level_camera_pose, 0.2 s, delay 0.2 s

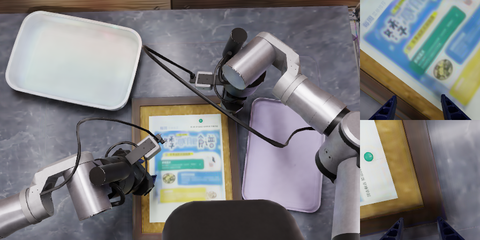R 133 1062 319, -14 99 -2, 17 4 98, 37. L -82 1025 123, 39 89 24, 65 -8 -76, 49. Camera 1123, 0 97 24, 100 0 0
R533765330486599498517504598037 L480756281539589524565492424049

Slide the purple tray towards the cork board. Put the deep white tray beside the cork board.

R552763319491599492557512581030 L462752293526591533593486465050
